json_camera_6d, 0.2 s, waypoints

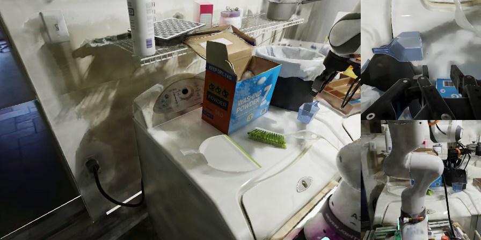R 523 -110 812, -2 65 76, -80 44 -41, 34. Camera 559, 0 -82 -58
{"arm": {"position": [0.523, -0.110, 0.812], "rotation": [0.603, 0.612, -0.511, -0.797, 0.443, -0.410], "gripper": 0.034}}

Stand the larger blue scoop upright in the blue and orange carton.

{"arm": {"position": [0.539, -0.087, 0.843], "rotation": [0.657, 0.577, -0.486, -0.754, 0.503, -0.422], "gripper": 0.034}}
